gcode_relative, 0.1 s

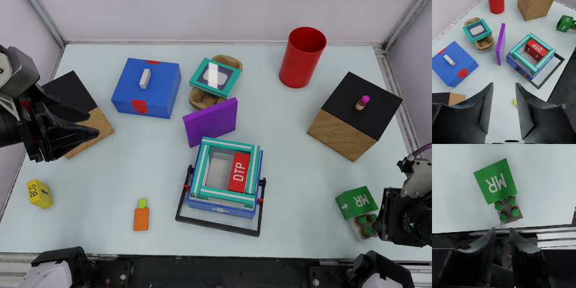R 113 -346 116, 45 -3 -89, -8 -100 -1, 24. L 225 221 334, 54 -75 -38, -81 -59 0, 36. Camera 0 -2 707, 45 2 -89, 2 -100 -1

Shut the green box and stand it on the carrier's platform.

T1 G91 G1 X0.1 Y-0.2 Z0.7 A0.0 B0.0 C0.0 S23.2
T2 G91 G1 X0.0 Y0.0 Z0.0 A0.0 B0.0 C0.0 S35.7
